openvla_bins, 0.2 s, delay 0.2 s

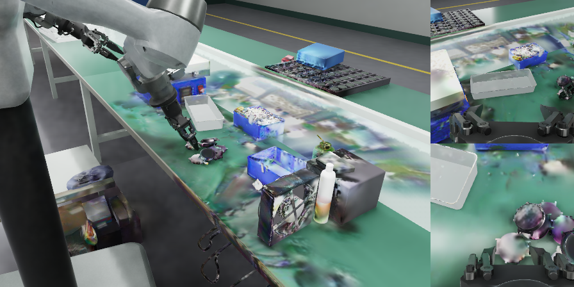R -70 2 1091, 35 70 62, 54 39 -75, 54. L -300 -275 1157, 81 49 31, 6 45 -89, 89. Camera 530, 0 -88 -47

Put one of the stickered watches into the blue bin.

124 98 112 139 126 132 95 147 135 110 98 160 123 228
